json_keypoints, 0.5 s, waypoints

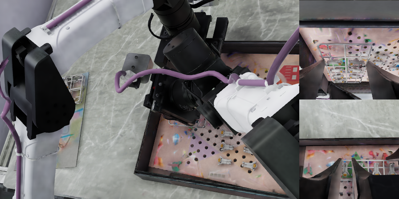R 269 107 69, 4 86 -52, 100 -3 2, 19. L 359 70 51, -2 0 -100, -6 -100 0, 76. Camera 2 -200 718, 36 44 -82, 21 -90 -39
{"right": {"points": [264.4, 4.7, 130.8, 249.5, 108.0, 68.5, 288.6, 106.6, 69.2]}, "left": {"points": [361.3, 70.7, 170.6, 356.2, 22.2, 50.8, 362.3, 118.4, 50.4]}}

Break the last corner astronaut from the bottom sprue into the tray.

{"right": {"points": [261.3, 1.1, 118.3, 246.1, 103.5, 54.8, 284.2, 102.2, 55.0]}, "left": {"points": [361.5, 69.9, 170.9, 358.3, 41.9, 50.9, 361.6, 98.0, 50.9]}}
